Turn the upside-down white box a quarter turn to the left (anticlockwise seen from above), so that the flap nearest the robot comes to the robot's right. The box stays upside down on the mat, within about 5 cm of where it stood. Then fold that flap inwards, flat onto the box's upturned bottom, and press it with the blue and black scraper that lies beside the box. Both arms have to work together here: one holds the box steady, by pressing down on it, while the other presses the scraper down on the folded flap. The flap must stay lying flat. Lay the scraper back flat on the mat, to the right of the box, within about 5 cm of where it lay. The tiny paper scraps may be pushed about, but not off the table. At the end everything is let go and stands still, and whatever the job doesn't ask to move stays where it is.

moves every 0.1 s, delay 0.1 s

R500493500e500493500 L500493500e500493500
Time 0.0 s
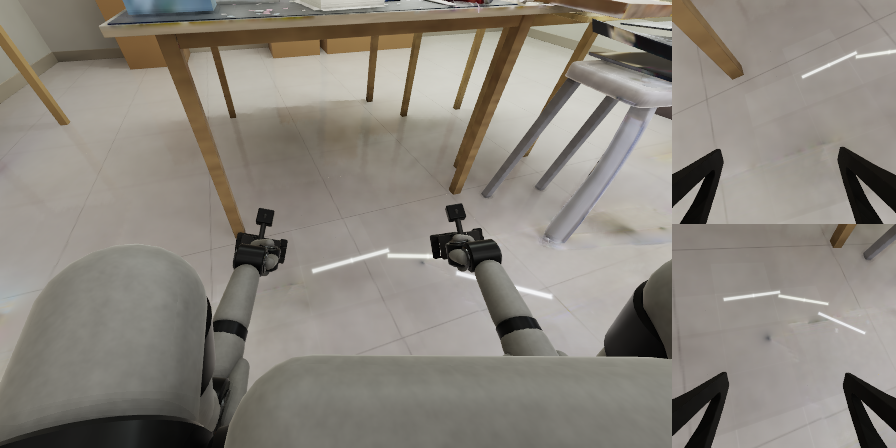C545 R583650386515566574597477501089e572597269 L443653385486567573598522498088e453597269

R501486499e500486500 L499484501e500485501
R500480500e500480500 L499479501e500480501
R501479500e500478500 L499477501e499478501
R500478500e499478500 L499477501e499477501
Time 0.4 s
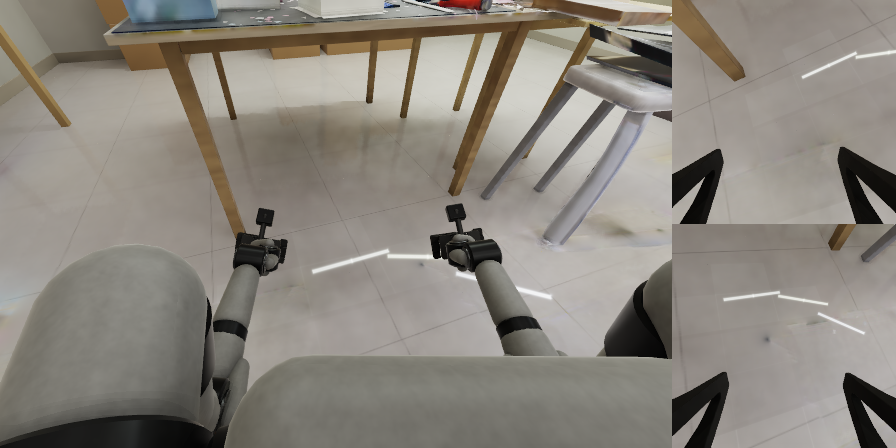C545 R583649386515566574597477501089e572597269 L443653385486567573598522498088e453598269

R500478500e499478500 L499477500e500477500
R500478499e499478500 L500477500e500477500
R500478499e500478499 L500477501e500477500
R500478499e500478500 L499476501e500477501
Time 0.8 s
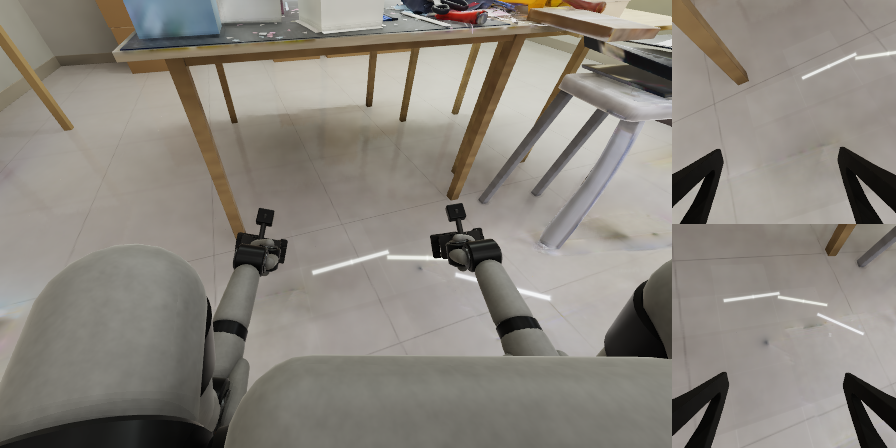C545 R583649386515566574597477501089e572597269 L443653385486567573598522498088e453598269

R500479499e499478500 L499477500e500477500
R500479499e499478500 L499477500e500477500
R500478500e499478500 L499477501e499477501
R500478500e500478500 L499476501e499478501
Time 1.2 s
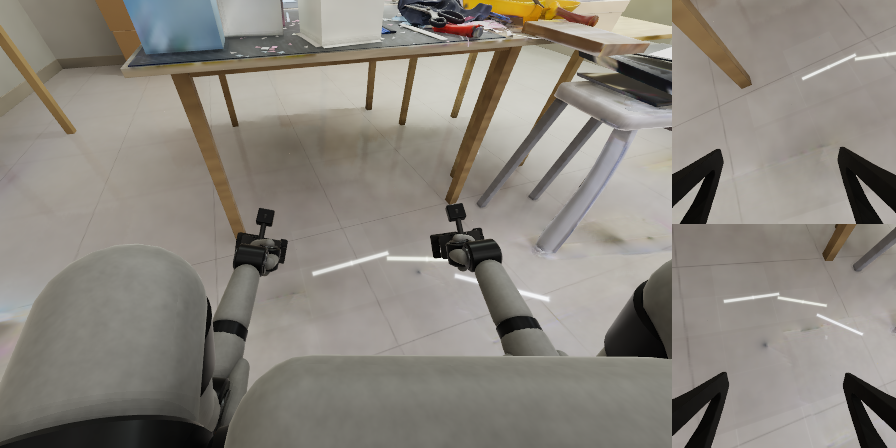C545 R583649386515566574597477501089e572597269 L443653385486567573598522498088e453598269

R500478499e500478500 L499477500e500478500
R500478499e499478500 L499477500e500478500
R500479499e499478500 L499477501e500477501
R500478500e499478500 L499477501e499477501
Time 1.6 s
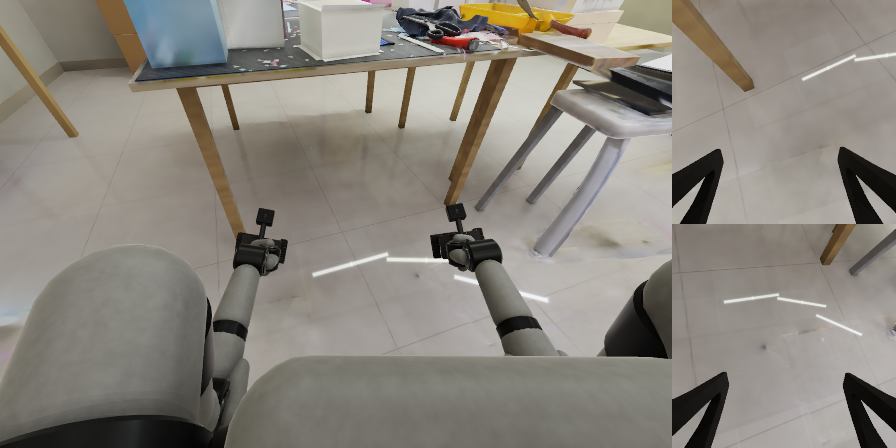C545 R584649386515566574597477501089e572597269 L443653385486567573598522498088e453598269

R500478500e499478500 L499477501e499477500
R500478499e499478500 L499477500e500477500
R500479499e499478500 L499477500e500477500
R500479499e499478500 L499477500e500477500
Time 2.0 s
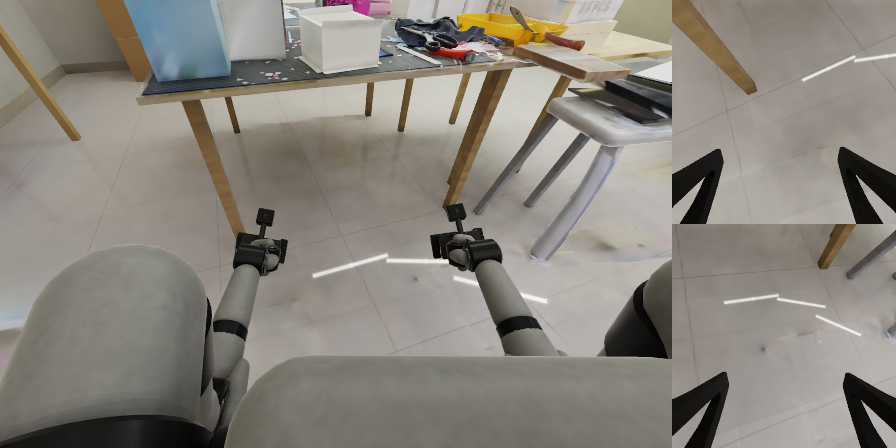C545 R584649386515566574597477501089e572597269 L443653385486567573598522498088e453598269

R500478500e500478500 L499477500e500478500
R500477500e500478500 L499477500e500478500
R500478499e499478500 L499477501e499477501
R500478499e499478500 L499477501e499477501
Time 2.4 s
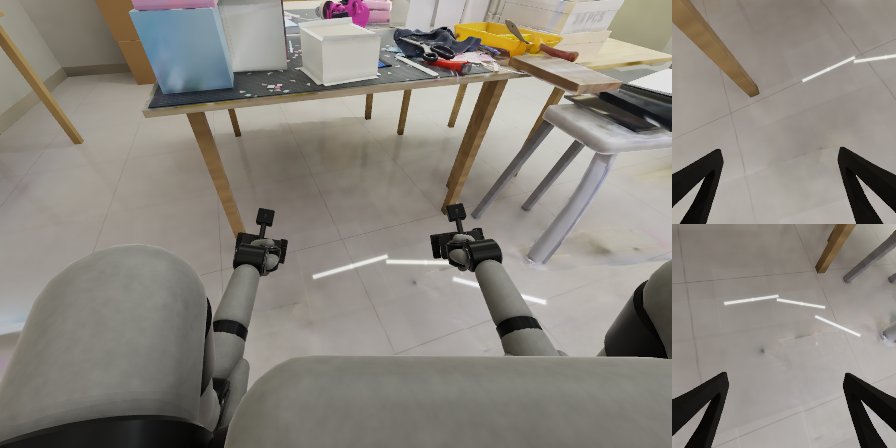C545 R584649386515566574597477501089e572597269 L443653385487567573598522498088e453598269

R500478499e499478500 L499477500e500477500
R500478500e499478500 L499477500e500478500
R500478500e499478500 L498477500e499477500
R500478500e499478500 L499477501e499477501
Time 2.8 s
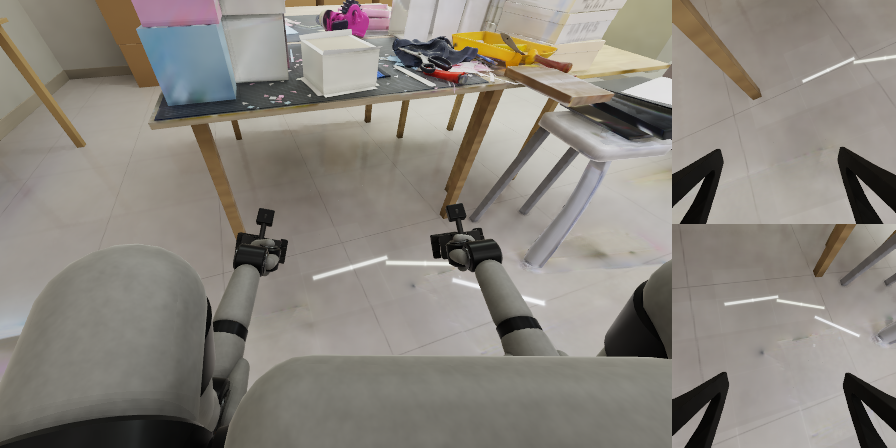C545 R584649386515566574597477501089e572597269 L444653385487567573598522498088e453598269

R500478500e499478500 L498476501e500477501
R500478499e499478500 L499477500e500477500
R500478499e500478500 L499477500e500477500
R500478499e499478500 L498476501e500477500
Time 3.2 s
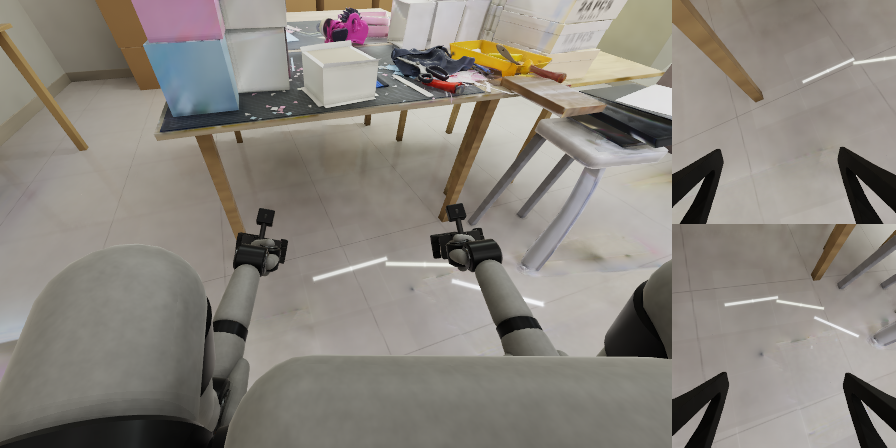C545 R584649386515566574597477501089e572597269 L444653385487567573598522498088e453598269

R500478500e499478500 L498476501e499477501
R500478500e499478500 L499477501e499477500
R500478499e500478500 L499477500e500478500
R500478499e499478500 L499477500e500478500
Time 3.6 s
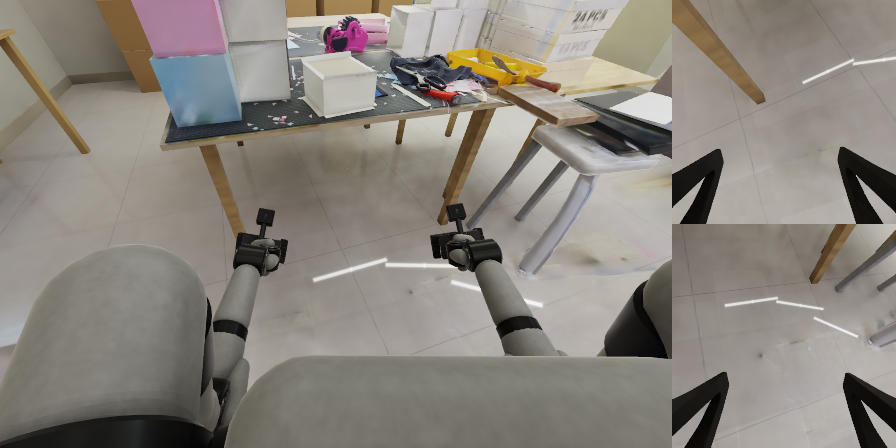C545 R584649386515566574597477501089e572597269 L444653385487567573598522498088e453598269

R500479499e499478500 L498477500e500477500
R500478500e499478500 L498477500e499477501
R500478500e499478500 L499476501e499477501
R500478500e499478500 L498476501e500477501
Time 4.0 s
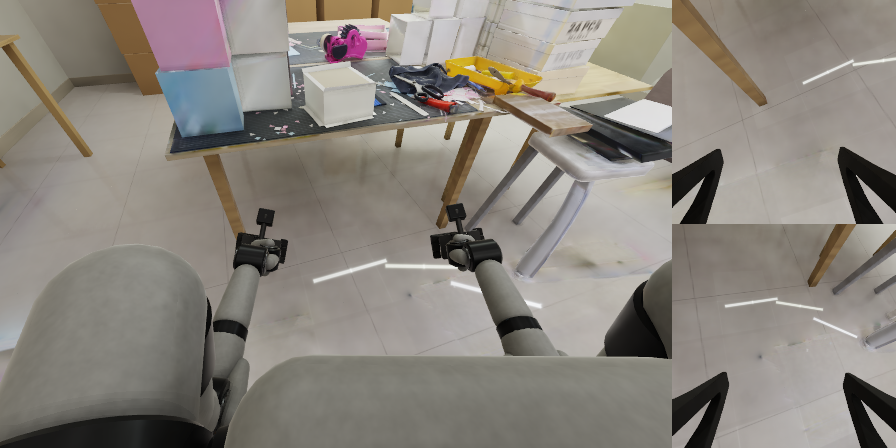C545 R584649386515566574597477501089e572597269 L444653385487567573598522498088e453598269

R500478499e500478500 L499477501e500477500
R500478499e499478500 L499477500e500477500
R500478499e499478500 L499477500e500477500
R500479499e499478500 L498477500e500477500
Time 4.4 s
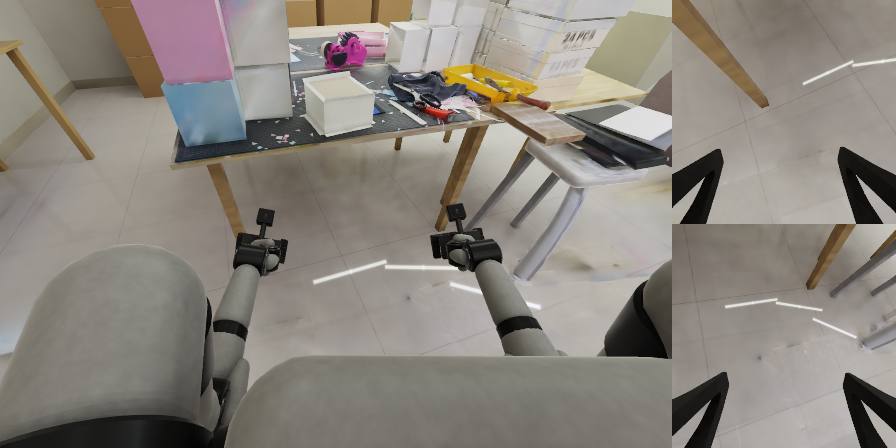C545 R584649386515566574597477501089e572597269 L444653385487567573598522498088e453598269

R500478500e499478500 L498476501e499477501
R500478500e499478500 L499476501e499478501
R500478499e499478500 L498477501e500478500
R500479499e499478500 L498477500e500478500
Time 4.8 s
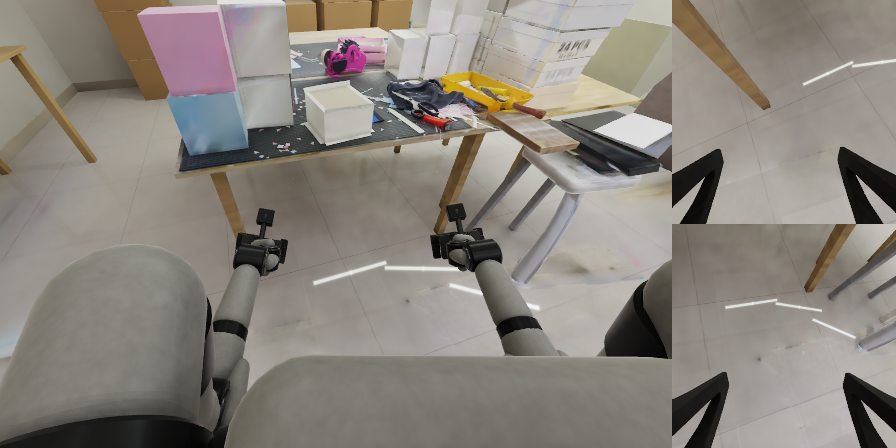C545 R584649386515566574597477501089e572597269 L444653385487567573598522498088e453598269

R500478500e499478500 L499477500e499477500
R500478500e499478500 L499476501e500477501
R500478499e499478500 L498476501e500477501
R500478499e499478500 L499476501e500477501
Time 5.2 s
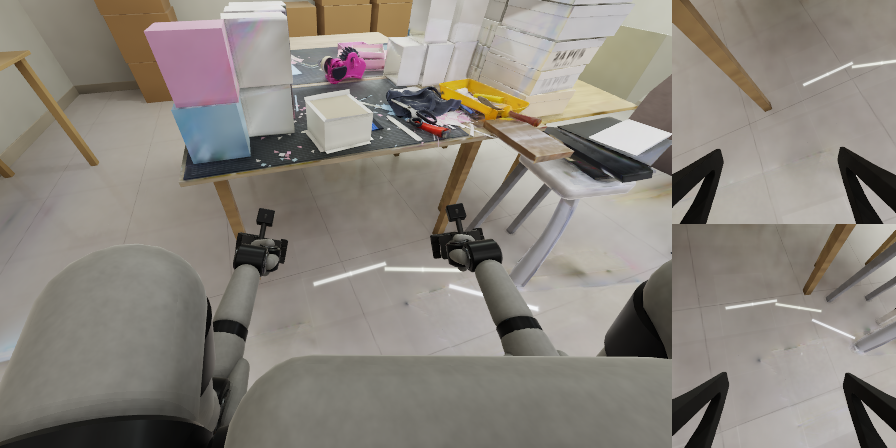C545 R584649386515566574597477501089e572597269 L444653385487567573598522498088e453598269

R500478499e500478500 L499477501e499477500
R500478500e500478500 L499477500e500477500
R500478500e499478500 L498477500e500478500
R500479499e499478500 L498477500e500477500
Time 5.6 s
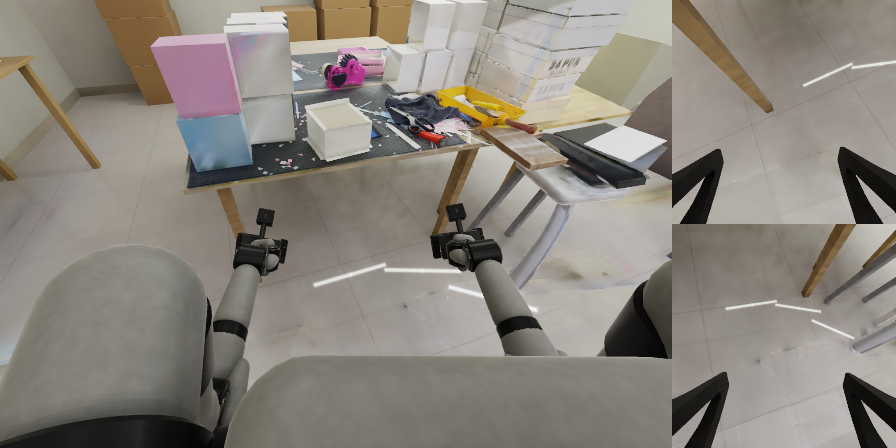C545 R584649386515566574597477501089e572597269 L444653385487567573598522498088e453598269

R500484499e499484500 L499483500e499483501
R500491499e499491500 L499489501e499490501
R500497500e499496500 L498495501e500496501
Re499498500 L499497501e500498501
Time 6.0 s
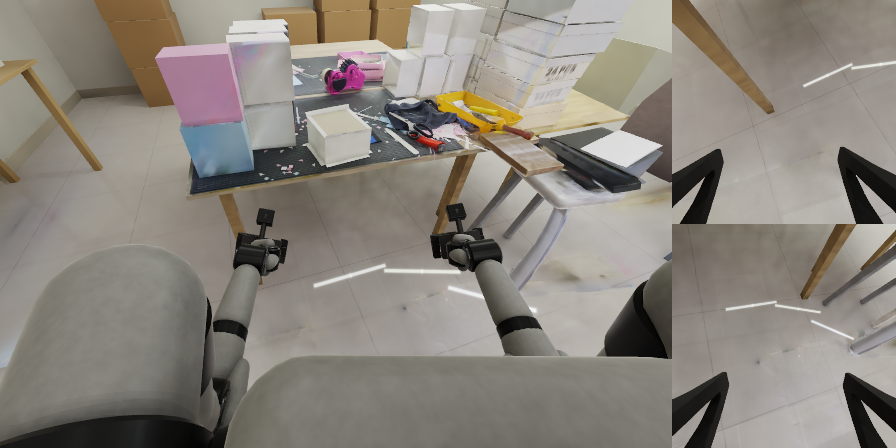C545 R584649386515566574597477501089e572597269 L444653385487567573598522498088e453598269

Re499499500 L499498500e500498500
Re499499500 L498498500e500498500
L498498500
L499498501
L499498500
hold
hold
L500498501
L500498500
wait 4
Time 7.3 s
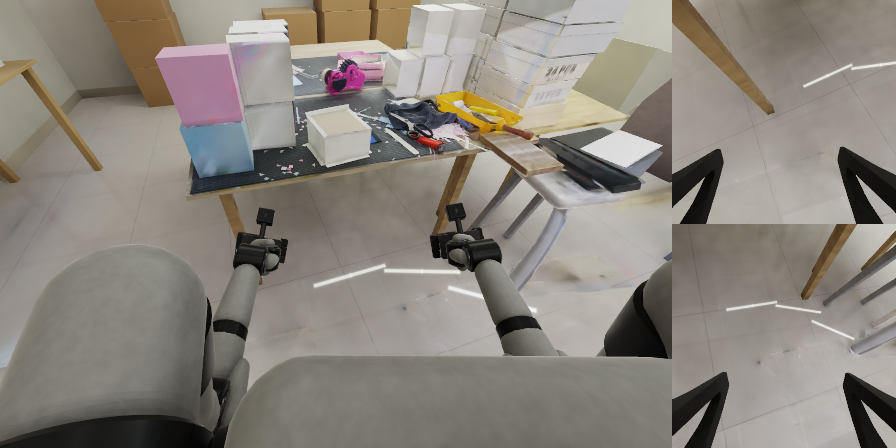C545 R583649387515566574597478501089e572597269 L444653385487567573598522498088e453597269

R500491500e500492500 L500492500e500492500
R500484500e500485500 L499485500e500485500
R500480500e500480500 L499480500e500479500
R500478500e500478500 L500478500e500478500
R500477500e500478500 L501478500e500477500
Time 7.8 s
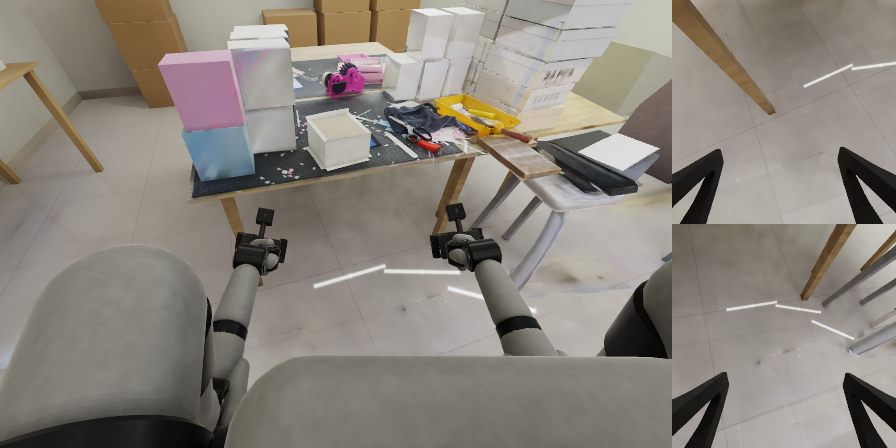C545 R583649386515566574597478501089e572597269 L443653385486567573598522498088e453598269

R500477500e500478500 L501478500e500477500
R500477500e500477500 L501478500e500477500
R500477500e500478500 L501478500e500478500
R500477500e500478500 L501478500e500478500
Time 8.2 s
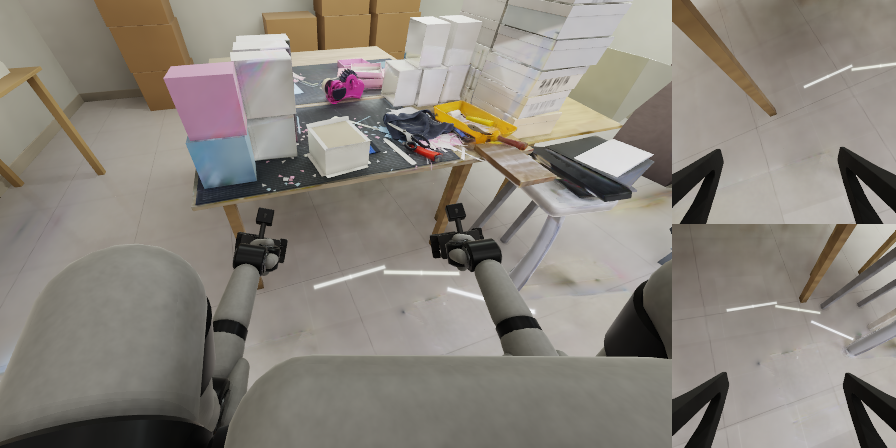C545 R583649387515566574597478501089e572597269 L443653385486567573598522498088e453598269

R500477500e500478500 L501479500e500478500
R500477500e500477500 L501479500e500477500
R500477500e500477500 L501479499e500477500
R500477500e500477500 L501478499e500478499
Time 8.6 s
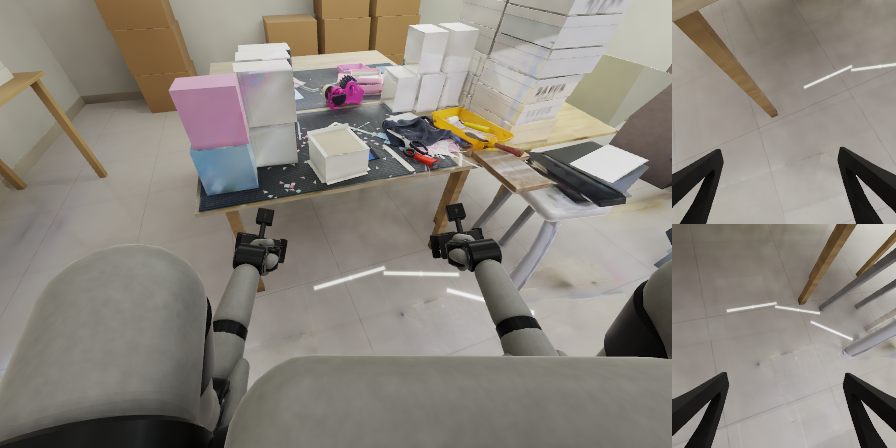C545 R583649386515566574597478501089e572597269 L443653385486567573598522498088e453598269

R500477500e500478500 L501478500e501478500
R500477500e500478500 L501478500e500478500
R500481500e500481500 L501482500e500481500
R501488500e500488500 L501489500e500488500
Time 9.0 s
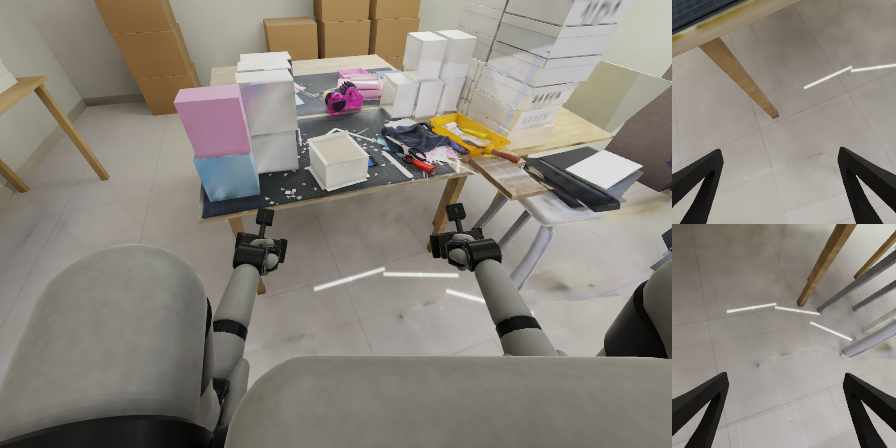C545 R583649387515566574597478501089e572597269 L443653385486567573598522498088e453598269

R501496500e500493500 L501496500e501494500
Re500495500 Le501495500
Re500496500 Le501496500
Re499496500 Le501496500
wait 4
R501491495499497501489 L513492496499503499490
R503484492498494502489 L526485492499507498490
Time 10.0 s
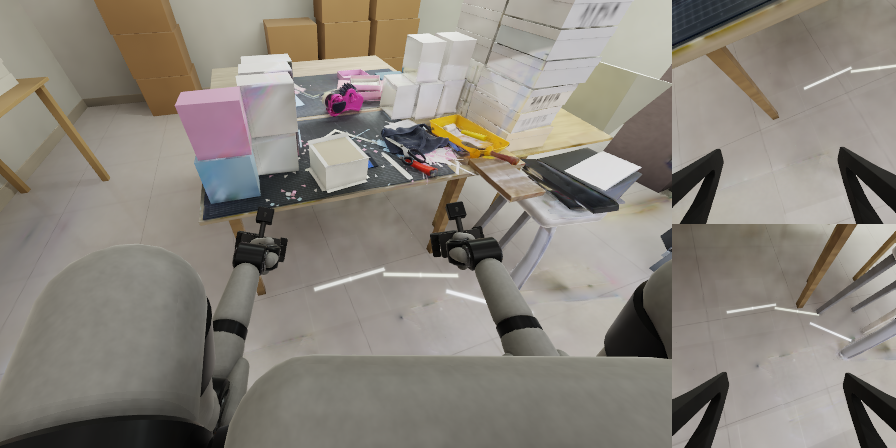C545 R583648387515566574597477501089e572597269 L443652385486567573598522498088e453598269

R504479491499492502494 L535482491500509497494
R505480490498492502490 L534487487499508497489
R503482488498492502490 L533488486498508497489
R503482489498492502494 L534485488498509496493
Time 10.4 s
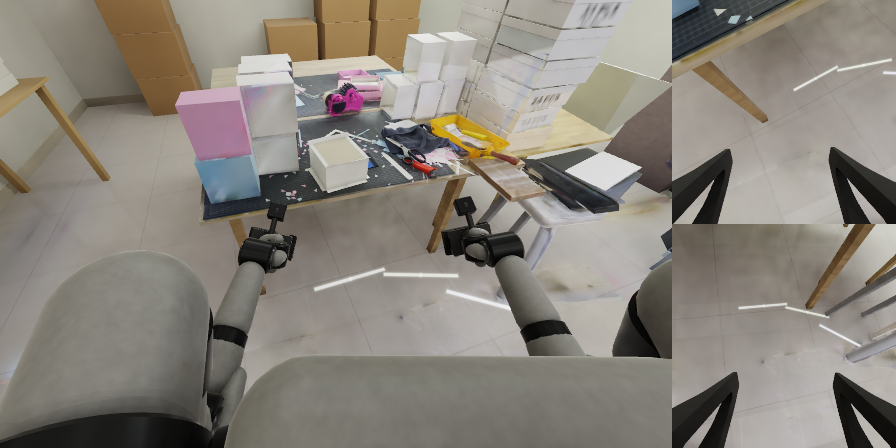C545 R584641383505568573597480512070e580595265 L456644381496568573597520488071e451599264

R504481489498492502489 L532484489498509496489
R504480490498492502489 L532484489499508497489e501501493
R503480490498492502494 L534485488499508497493e502501494
R502481489497492502490 L534485488499509497489
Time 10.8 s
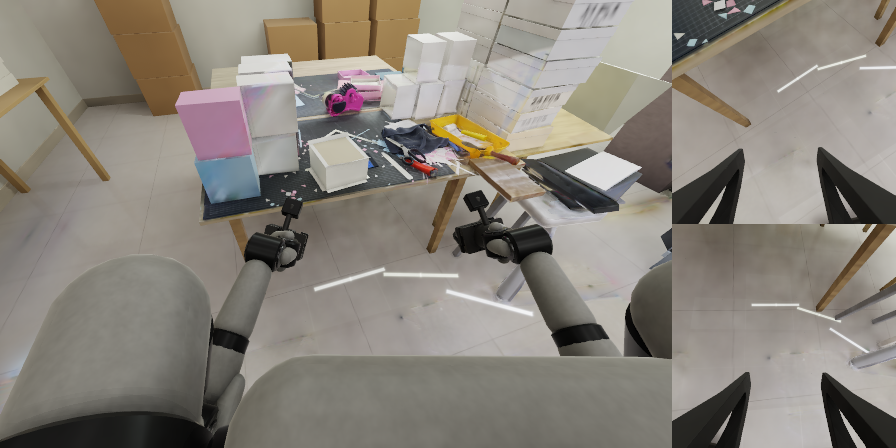C545 R586633379495570571596484523055e588593261 L468638377507569572596515476056e450599262

R502481489497491502490 L533483489499509497489
R503481490498491502494 L531483489498508497493
R503481490498492502489 L533483490499509497489
R502482488498492503489 L534481490499509497489
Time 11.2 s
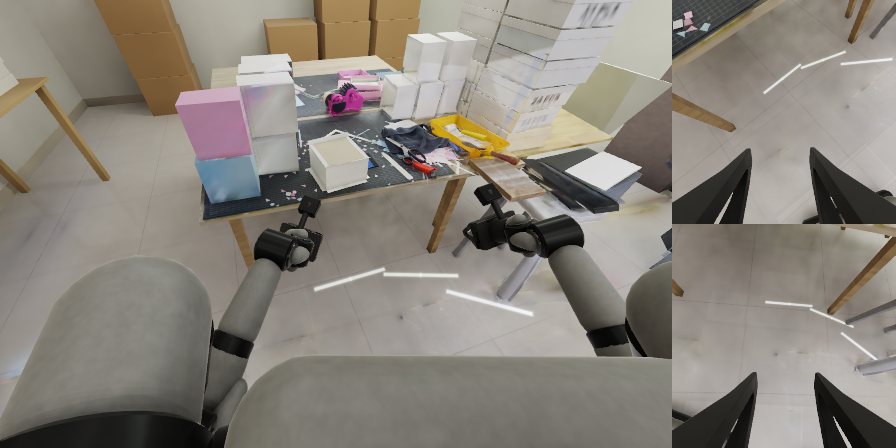C545 R588626375485572568593487534042e595588258 L481633372517570569593511465042e449599261

R501481489498492503494 L533480491499509497494
R502481489498492502490 L533478492500509497490
R500481489498491502490 L533479492500509497489
R502481489497491502494 L533480491499508497493
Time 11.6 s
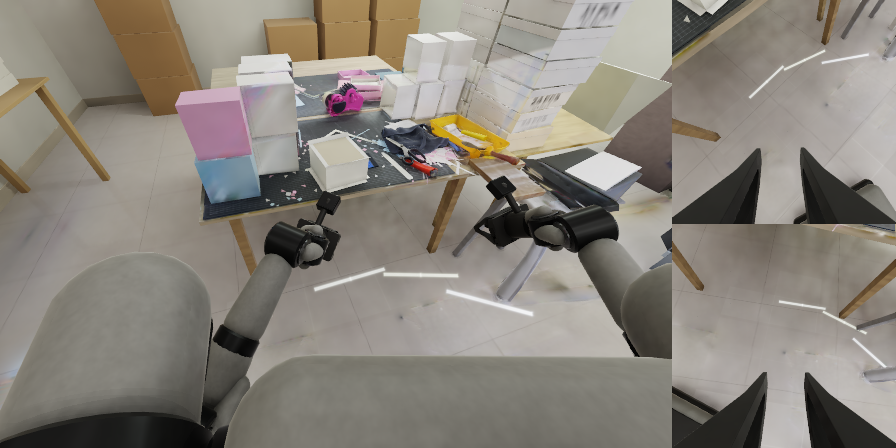C545 R589619372476573564590491543029e600584256 L492627368526571566589508456029e449598262

R501482489497492502490 L533479491499508496489
R501480489498492502489 L534478492500509496489
R500483489498492502494 L533478493500508496493
R500490493499495501500 L522484496500505497500
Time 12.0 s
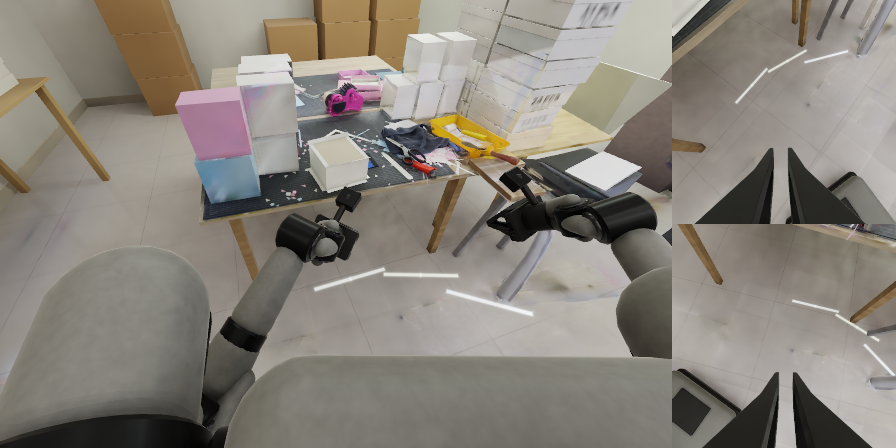C545 R590612368468574559585495553010e606578254 L504621364536571561584504446010e449597265

R498491494499495501489 L518486497500504498489e499494509
R497491494499495502489 L518488496500505498489e497494509
R500489495499496501500 L516487497501504499500
R498491496499496501500 L510492498500503500500
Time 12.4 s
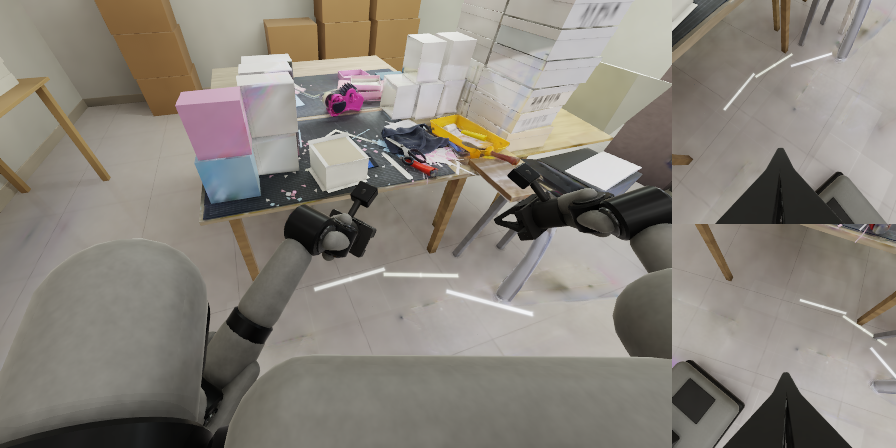C545 R591608365463575555581497558000e609575253 L513616361543570557579500439000e450596268

R497493496499496501500 L510492498
R498494497500497501500 L509491499501502499500
R498495497 L509492499
R497496496500498501500 L509492499501502498500
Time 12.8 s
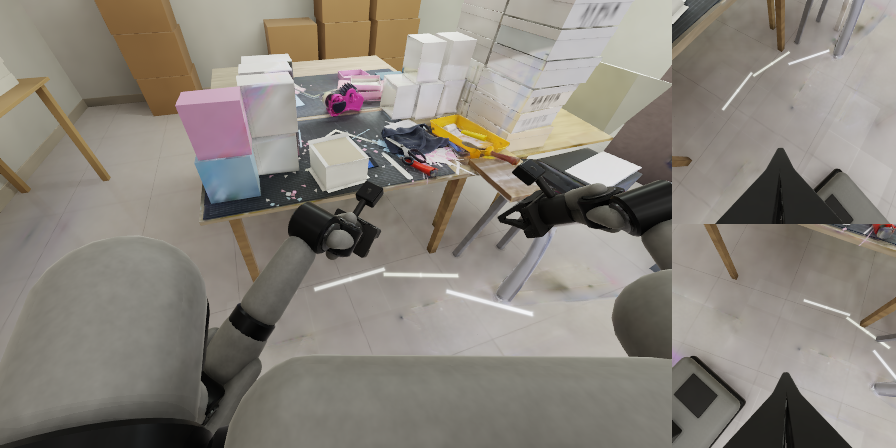C545 R592605364461575553579498561000e610573252 L516615360544570555578500437000e450595270

R497495496499497501500 L509491500e497494507
R498495497499497501500 L509490500500502499500e497494508
R498496499 L504493502
R499497500 L500498501
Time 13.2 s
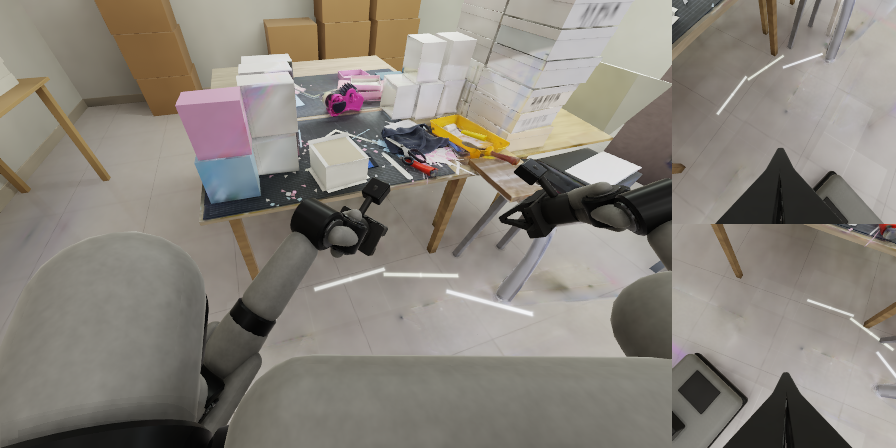C545 R591604363459575552578499563000e610573252 L519612359548569554576498435000e450594271

R498498500
R498498500
R498498500 L501498501
L501498501
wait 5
B504497505
B508494509
B511491512
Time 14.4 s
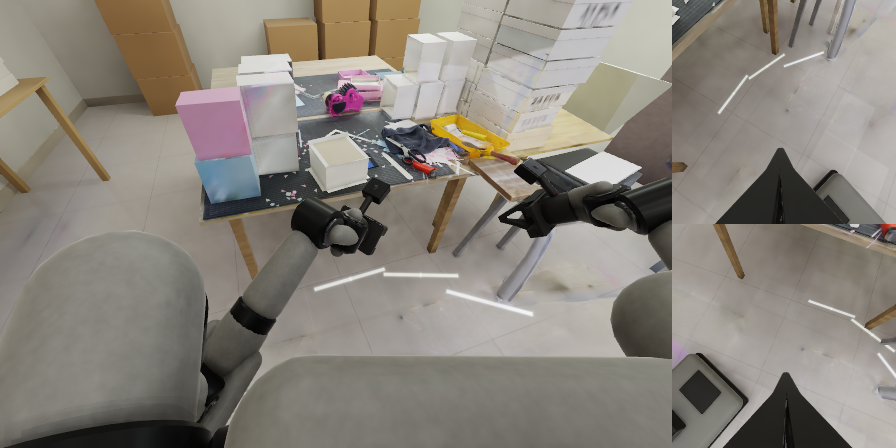C545 R591604363458575551577500564000e611572252 L519612359547570554576499435000e450594272

B514489513
B515488513
B515487513
B515487513
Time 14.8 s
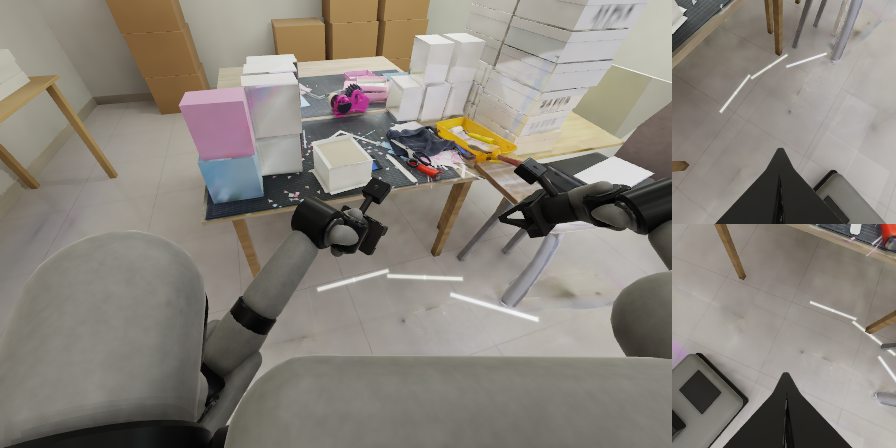C545 R591604363458575551577500564000e611572252 L519612359547570554576499435000e450594272

B515487513
B515488514
B515488513
B515488513
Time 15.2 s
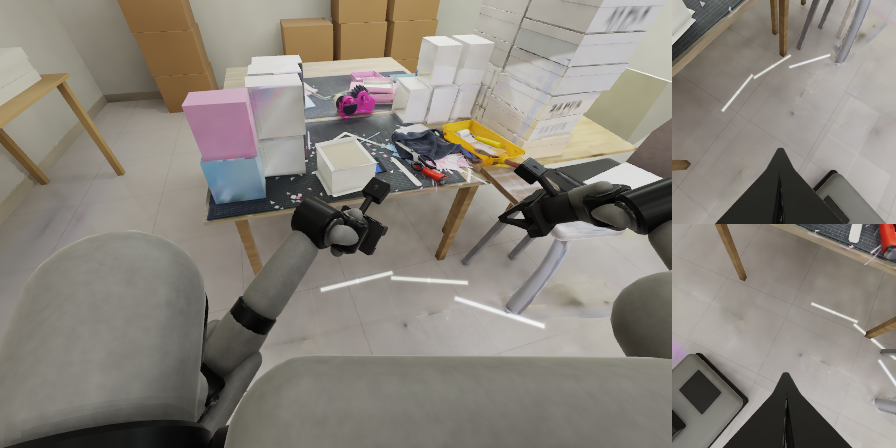C545 R591604363458575551577500564000e611572252 L519612359547570554576499435000e450594272

B515487513
B515487514
B515487514
B515487514
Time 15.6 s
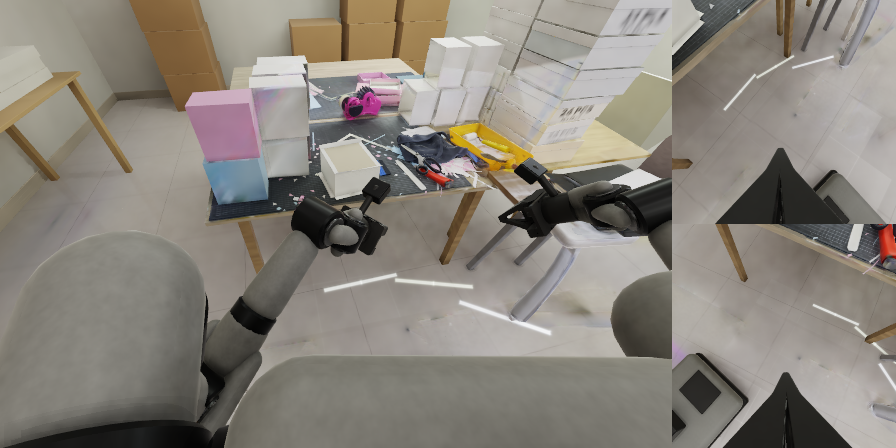C545 R591604363458575551577500564000e611572252 L519612359547570554576499435000e450594272

B515488513
B515488513
B515488513
B515488513
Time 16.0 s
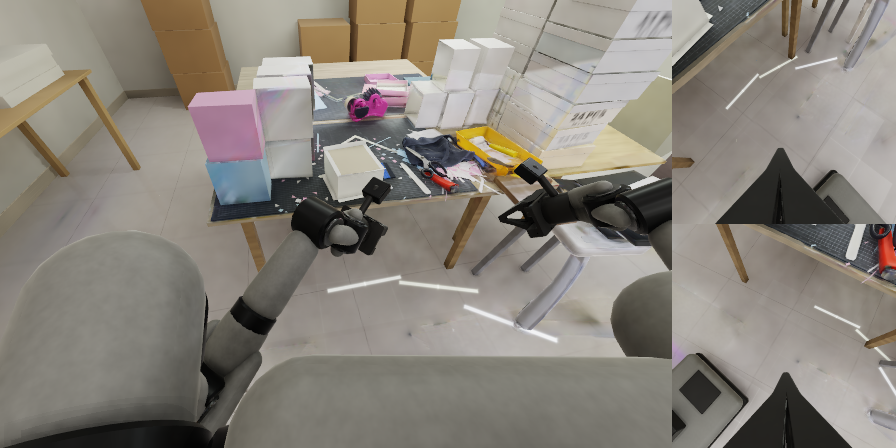C545 R591604363458575551577500564000e611572252 L519612359547570554576499435000e450594272

B515487513
B515487513
B515487513
B515487514
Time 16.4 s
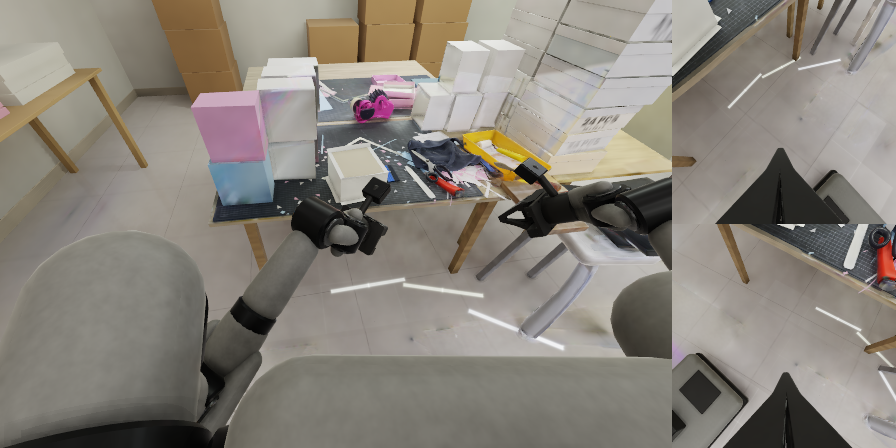C545 R591604363458575551577500564000e611572252 L519612359547570554576499435000e450594272

B515488514
B515488513
B515488513
B515487513
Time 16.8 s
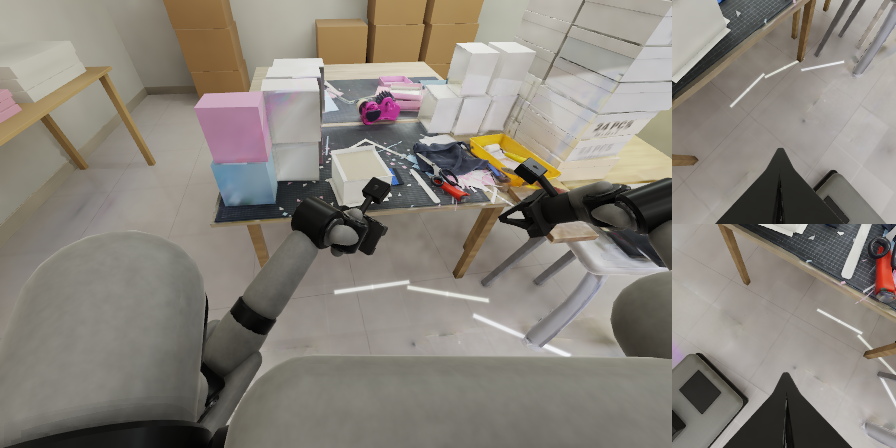C545 R591604363458575551577500564000e611572252 L519612359547570554576499435000e450594272

B515487513
B515487514
B515487513
B515488513
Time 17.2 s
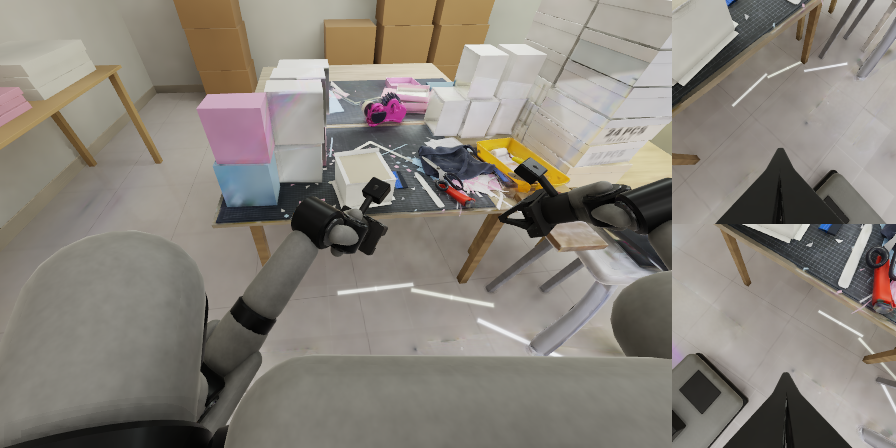C545 R591604363458575551577500564000e611572252 L519612359547570554576499435000e450594272

B515488513
B515488513
B515488514
B515487514
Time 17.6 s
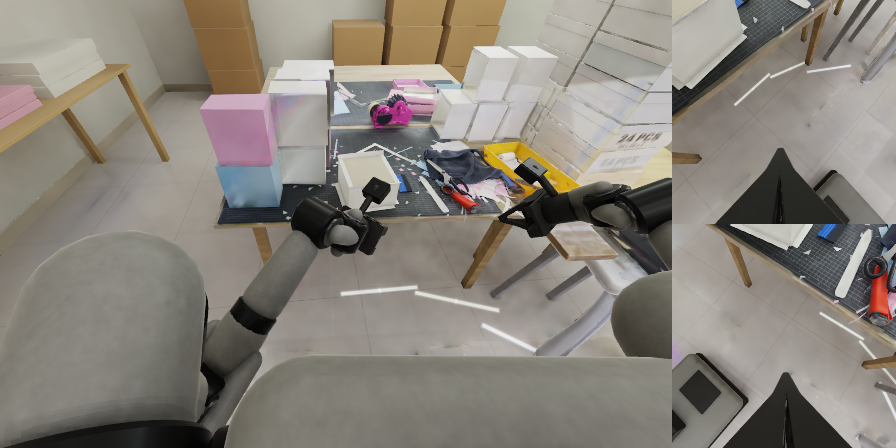C545 R591604363458575551577500564000e611572252 L519612359547570554576499435000e450594272

B515487513
B515487513
B515487513
B515487513
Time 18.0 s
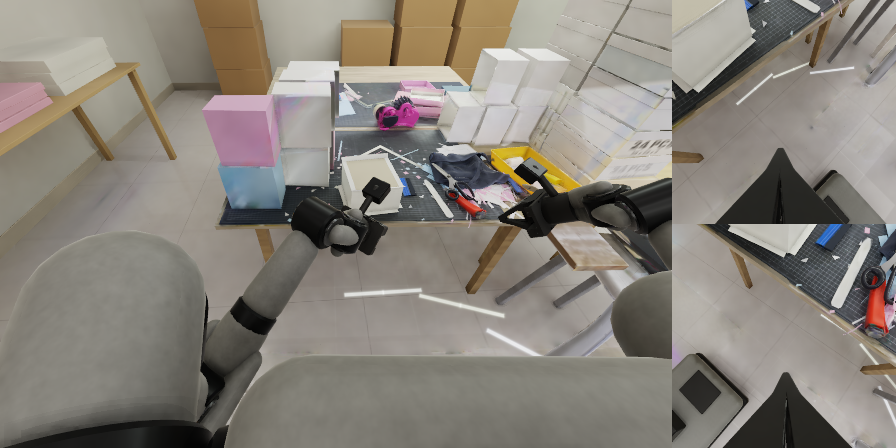C545 R591604363458575551577500564000e611572252 L519612359547570554576499435000e450594272

B515488514
B515488514
B515488513
B514488513
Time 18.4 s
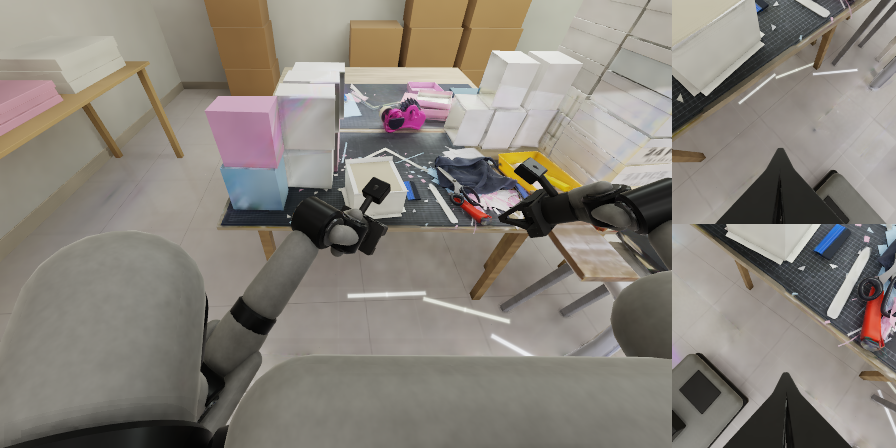C545 R591604363458575551577500564000e611572252 L519612359547570554576499435000e450594272

B514487513
B514487513
B515487514
B515487514
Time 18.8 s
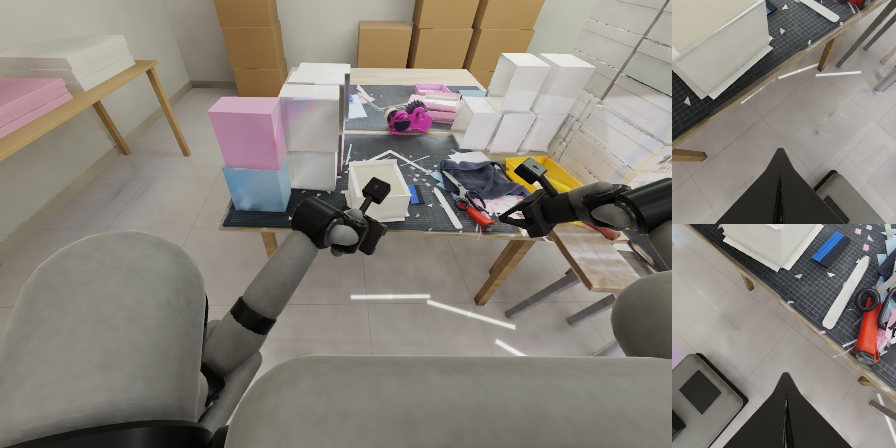C545 R591604363458575551577500564000e611572252 L519612359547570554576499435000e450594272

B515487513
B515488513
B515488513
B515488513
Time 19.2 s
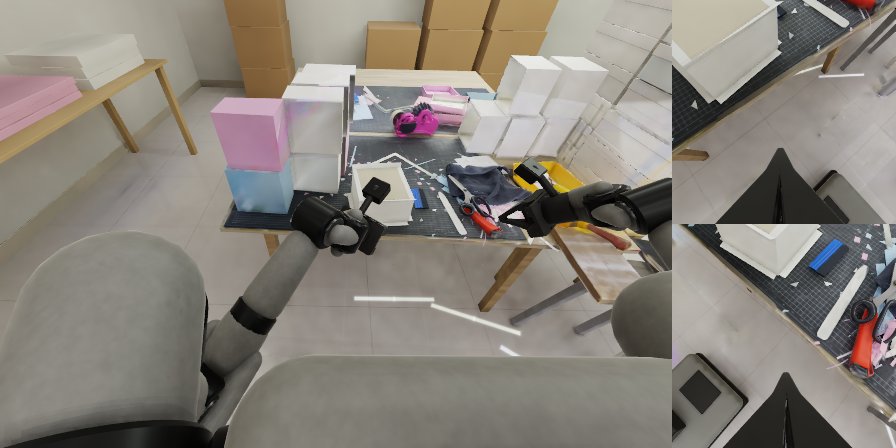C545 R591604363458575551577500564000e611572252 L519612359547570554576499435000e450594272

B515487514
B515487514
B515487513
B515487513
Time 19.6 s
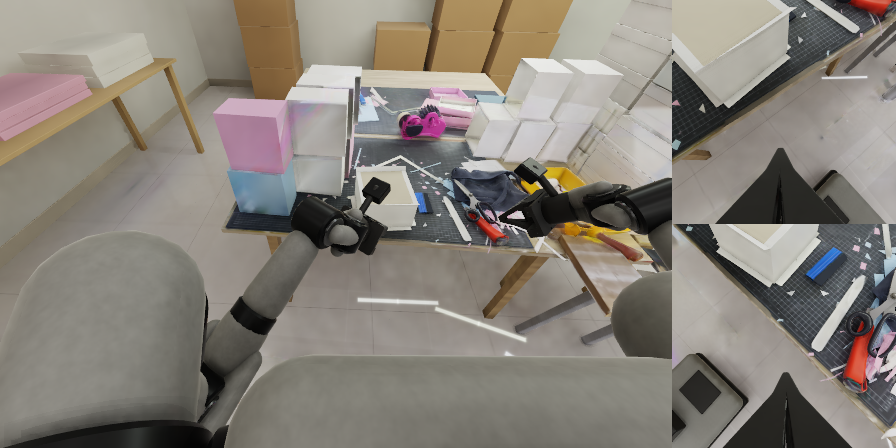C545 R591604363458575551577500564000e611572252 L519612359547570554576499435000e450594272

B514488513
B514488513
B514488513
B515487513
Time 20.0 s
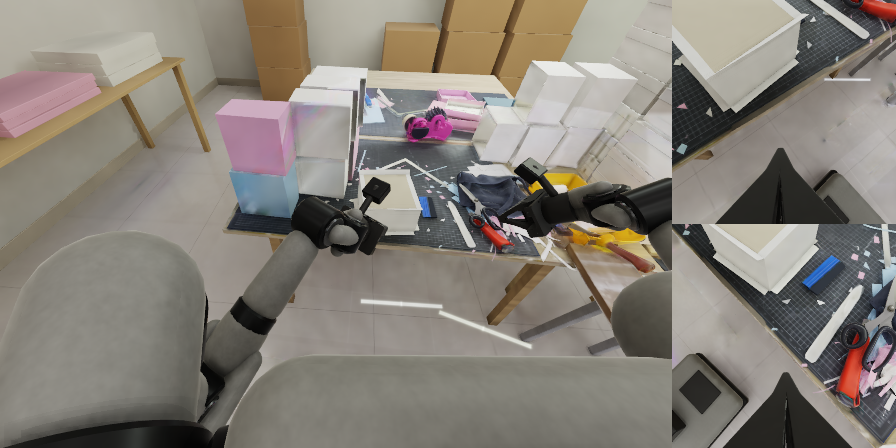C545 R591604363458575551577500564000e611572252 L519612359547570554576499435000e450594272

B515487513
B515487513
B515487513
B515487514
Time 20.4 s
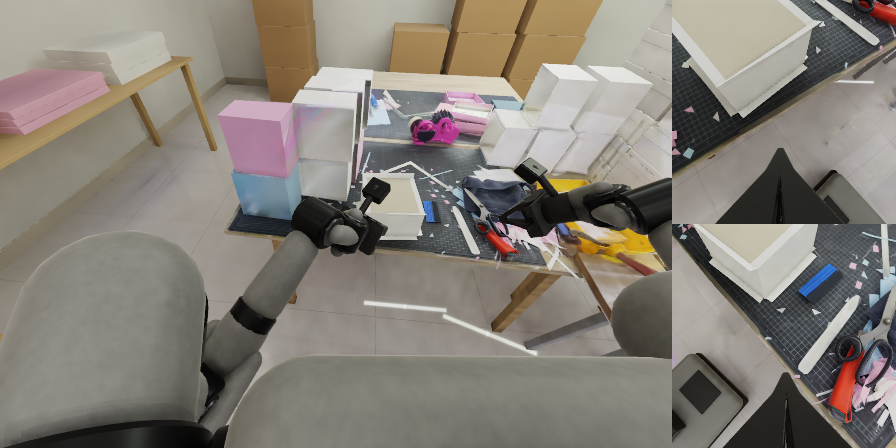C545 R591604363458575551577500564000e611572252 L519612359547570554576499435000e450594272

B515488514
B514488513
B514488513
B514487513
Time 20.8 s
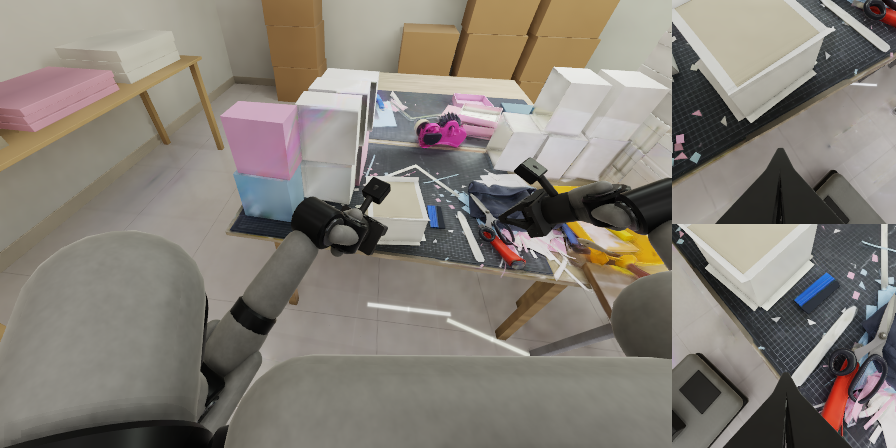C545 R591604363458575551577500564000e611572252 L519612359547570554576499435000e450594272

B515487513
B515487513
B515487513
B515487513
